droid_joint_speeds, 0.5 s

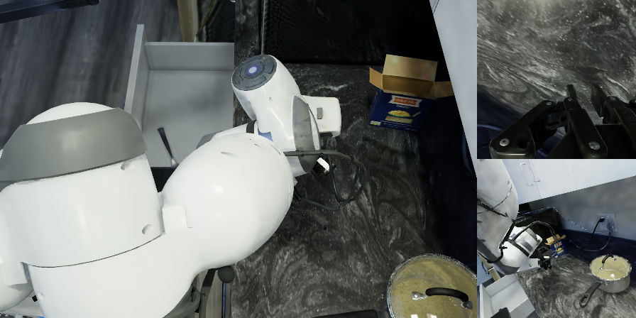R joints -51 42 70 -140 -99 144 54, 477 227 96, 38 9 -92, -60 78 -18, 24. Camera 320 -312 981, 0 54 -84, 100 -1 0

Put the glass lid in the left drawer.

[-0.26, 0.00, 0.04, 0.07, -0.08, 0.05, 0.24, 0.72]
